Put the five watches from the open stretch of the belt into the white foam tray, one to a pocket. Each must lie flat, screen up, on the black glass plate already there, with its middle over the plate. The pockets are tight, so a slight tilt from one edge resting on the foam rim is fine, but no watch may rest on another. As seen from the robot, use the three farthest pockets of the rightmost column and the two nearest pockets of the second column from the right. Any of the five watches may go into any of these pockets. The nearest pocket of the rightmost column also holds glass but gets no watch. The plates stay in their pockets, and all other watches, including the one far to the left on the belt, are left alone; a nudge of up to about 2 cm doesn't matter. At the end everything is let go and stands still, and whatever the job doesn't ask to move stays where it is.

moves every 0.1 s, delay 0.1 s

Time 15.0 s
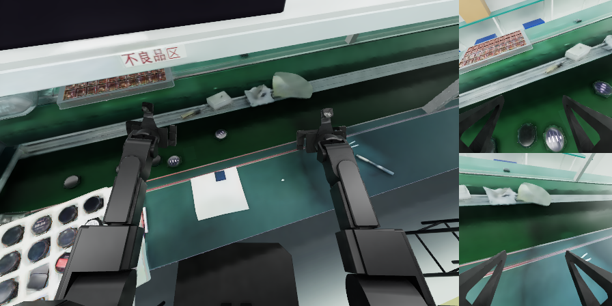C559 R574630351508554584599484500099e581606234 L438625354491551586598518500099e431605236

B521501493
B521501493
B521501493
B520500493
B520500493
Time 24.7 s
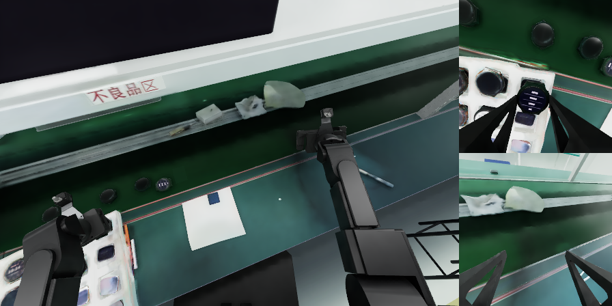C560 R573631349508554584599484501099e580606231 L403644269485596522582499558053e424594182

L500506497
L501504497
L501502498
L501502498
L501502498
L501502498
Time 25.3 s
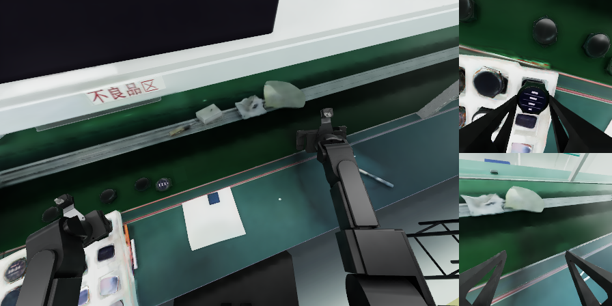C560 R573631349508554584599484501099e580606231 L403646269485597521582500558053e424594182

L500502498
hold
hold
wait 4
L499501502
L497503505
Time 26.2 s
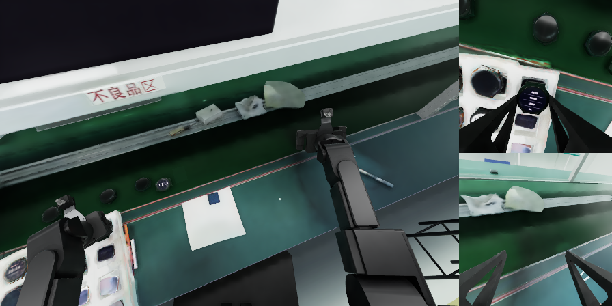C560 R573631349508554584599484501099e580606231 L403647268486597521581500558053e424594182

L496504506
L495503508
L496502508
L496502508
L496502508e492500507
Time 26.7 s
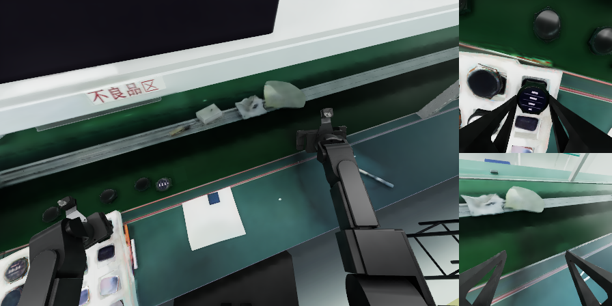C560 R573631349508554584599484501099e580606231 L403648268487597520582500558053e424594182

L496502508e492500507
L496502506
L498499504
L498499504
L498500504
L498499503
L498499503
L498499503
L498499503
L498499503
L498499503
L498499503
L498498505
L498497506
L498498507
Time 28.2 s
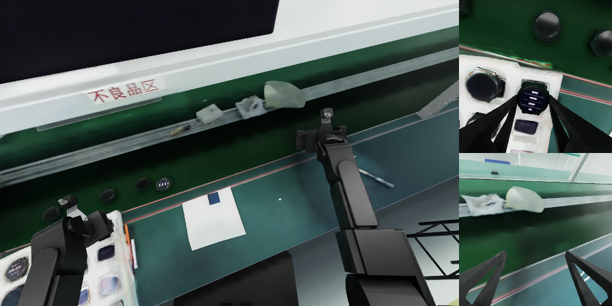C560 R573631349508554584599484501099e580606231 L403649269487597520581499558053e422594183

L498499507
L498499505
L499498503
L499498502
L499498502
L499498502
L499498502
L499498502
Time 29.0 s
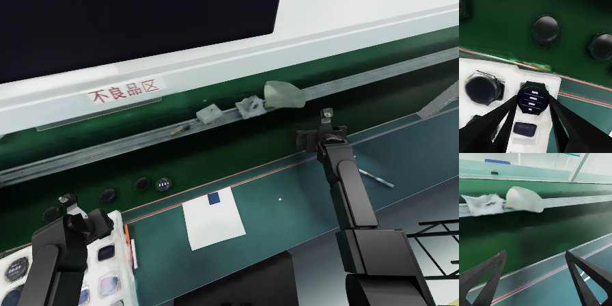C560 R573631349508554584599484501099e580606231 L402649270487597520581499558053e422594185

hold
hold
hold
L500499500500500500514
L500499500500500500513
L500499500500500500510
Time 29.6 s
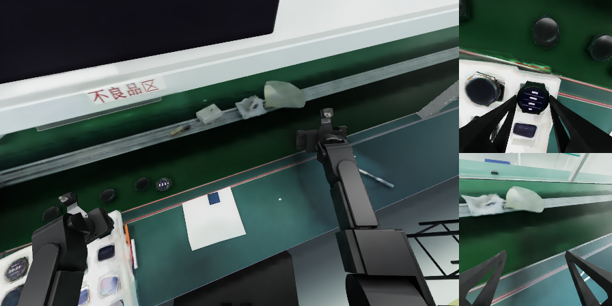C560 R573631349508554584599484501099e580606231 L402649271486597520581499558059e421594185

hold
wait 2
L501492500
L501485500
L505475507501501501521
L509467513501501502521
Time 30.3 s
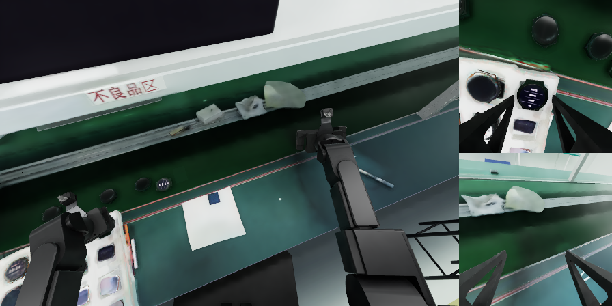C560 R573631349508554584599484501099e580606231 L403647270487597518581500558068e421595186

L523475529502503501513e492506523
L535484543504505501500e496512536
L545492550502506500500
L551496551502505499500
L556500553502505498500
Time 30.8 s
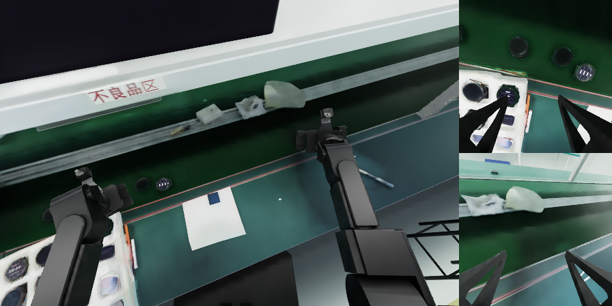C560 R573631349508554584599484501099e580606231 L415638287484597521584502554084e420599200

L556505548499505497500e523516555
L546514541498504498500e520511546
L536520536499504500500
L523533516498502499500
L513540503497502499500
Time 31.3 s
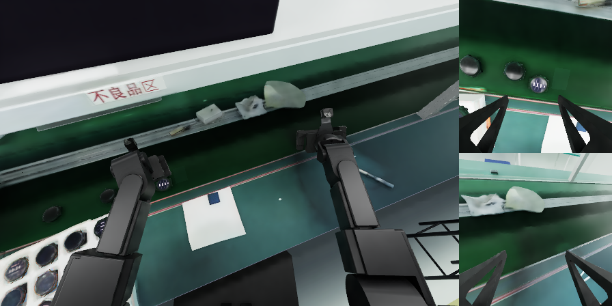C560 R573631349508554584599484501099e580606231 L436642309487596524588500547084e429606222

L505535495496500498500
L503529494497499498500
L506519495
L504514494
L504509495
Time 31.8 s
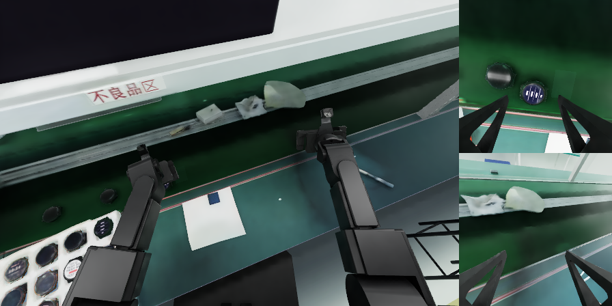C560 R573631349508554584599484501099e580606231 L437653310487596524589500546084e432607223

L504506494
L504505495
L504504495
L504504495
L504504495
L504504495
L502503496
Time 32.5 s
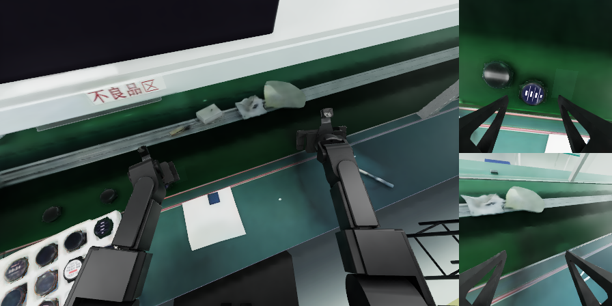C560 R573631349508554584599484501099e580606231 L438654309488597523588500547084e433607223

hold
hold
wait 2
L500504501500499500500
L499509501500497500500
L500512500
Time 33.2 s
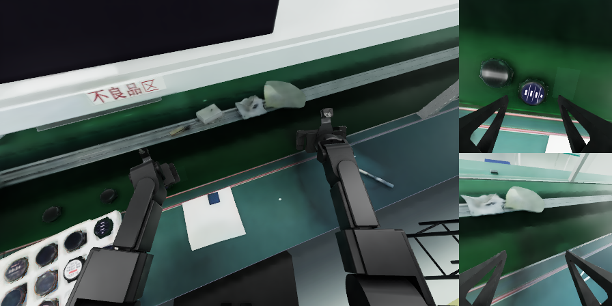C560 R573631349508554584599484501099e580606231 L438656309488597523588500547084e433607222

L500510501
L499506502
L499503503
L500501503
L500499503
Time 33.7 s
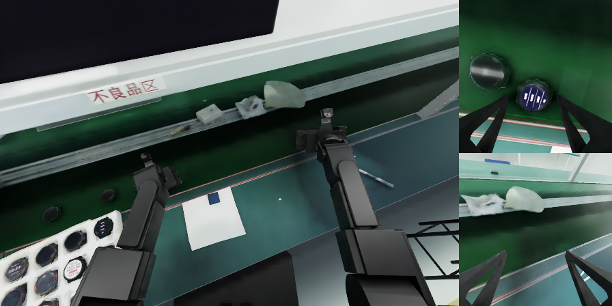C560 R573631349508554584599484501099e580606231 L438661308488597521587500549084e435608222

L500497503
L500497504
L500497504
L500497504
L500497504
L500497503
L500498501
hold
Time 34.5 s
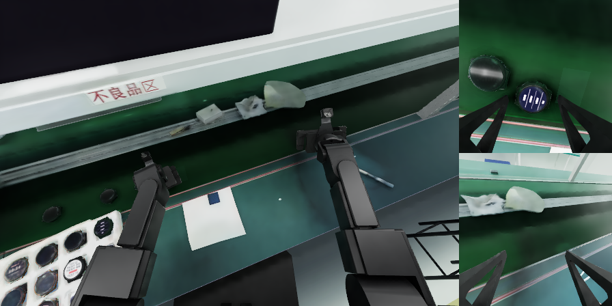C560 R573631349508554584599484501099e580606231 L438661309488597522587500549084e435608223

hold
L500499500500499501460
L500499500500499501460
L501499501500500500471
L499499501500500500484
L498499501500500501484
